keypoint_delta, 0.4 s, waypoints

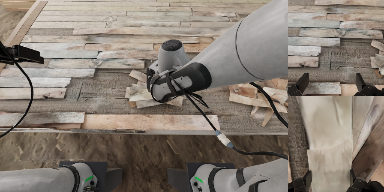R 117 657 350, 6 100 0, 1 0 100, 73. L -359 315 283, 1 87 49, 100 -2 1, 90. Camera 706, 0 89 46, 100 0 0

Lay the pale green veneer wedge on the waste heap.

R500484496500499510500500489
